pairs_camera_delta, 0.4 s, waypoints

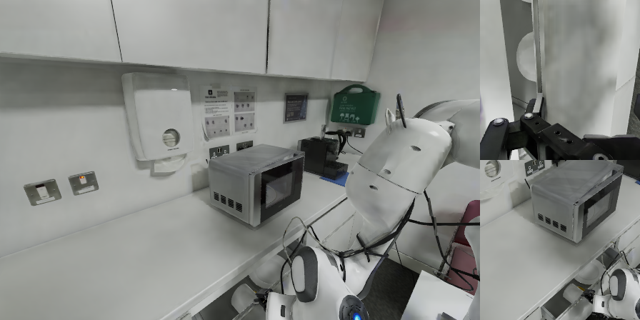R 70 476 582, -40 58 71, 48 79 -37, 88. Camera 534, -1 -95 -31

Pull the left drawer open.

position x=+69 y=+24 z=-75 rotation rx=-4.0 ry=+0.9 rz=-3.9
